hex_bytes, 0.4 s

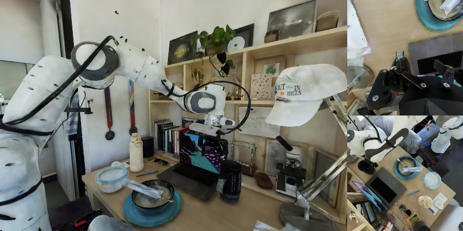R 176 287 629, -4 100 1, -64 -3 77, 88. Camera 500, 0 12 99, 100 1 0

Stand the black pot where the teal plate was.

6A47C879F81C7DC624000
